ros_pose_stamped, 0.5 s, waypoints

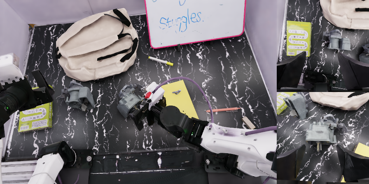R 190 29 95, 59 74 -31, 73 -66 -18, 86. L 199 359 213, 69 17 -71, 26 -97 1, 86. Camera 9 -19 717, 36 8 -93, 2 -100 -8
right_pose: {position: {x: 0.1903, y: 0.0293, z: 0.0953}, orientation: {x: -0.760, y: -0.280, z: -0.502, w: 0.304}}
right_gripper: {position: 0.0862}
left_pose: {position: {x: 0.1992, y: 0.3589, z: 0.2133}, orientation: {x: -0.916, y: -0.124, z: -0.380, w: 0.043}}
left_gripper: {position: 0.0862}

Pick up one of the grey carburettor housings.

right_pose: {position: {x: 0.2049, y: 0.0535, z: 0.1056}, orientation: {x: -0.746, y: -0.269, z: -0.519, w: 0.319}}
